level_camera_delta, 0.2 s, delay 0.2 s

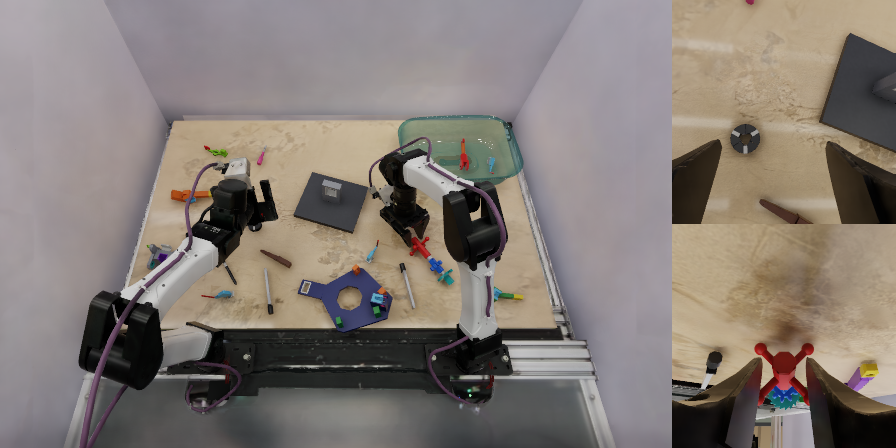R 211 919 465, 12 98 -17, 81 0 59, 38. L -205 819 509, 5 54 84, 99 -15 4, 86. Camera 954, 0 87 48, 100 0 0

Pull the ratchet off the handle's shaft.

R501506497499500500499 L500500500
